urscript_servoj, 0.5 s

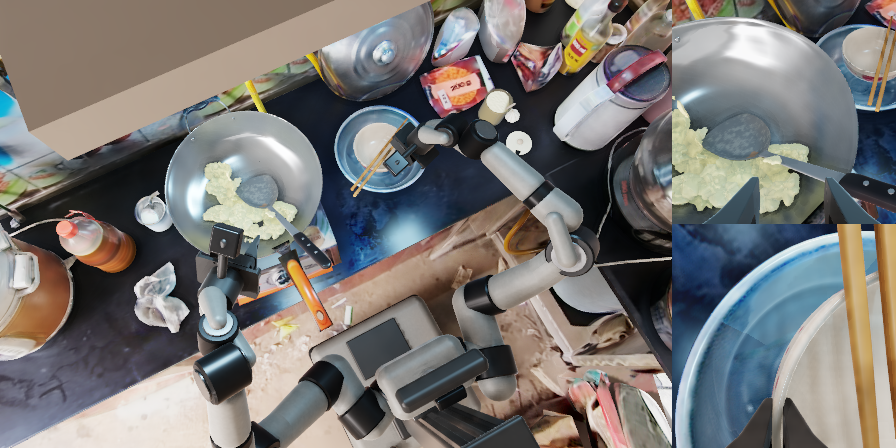R joints 6 138 47 -107 72 -5 -81, 463 -182 156, 6 39 -92, 94 30 18, 4. L joints -3 126 82 -84 105 83 -53, 365 203 440, 63 -58 -52, -68 -73 0, 27. Camera 127 155 1231, 24 -12 -96, -45 -89 0
servoj([0.1122, 2.4163, 0.8153, -1.8726, 1.2514, -0.0902, -1.4066]) # right
rq_move(244) # right
servoj([-0.0516, 2.2065, 1.4322, -1.4626, 1.8315, 1.4411, -0.9336]) # left
rq_move(180) # left

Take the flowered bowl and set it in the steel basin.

servoj([0.2506, 2.4383, 0.8124, -1.8999, 1.1594, -0.1472, -1.2584]) # right
rq_move(255) # right
servoj([-0.1404, 2.1118, 1.3058, -1.5332, 1.8082, 1.4083, -0.9151]) # left
rq_move(175) # left
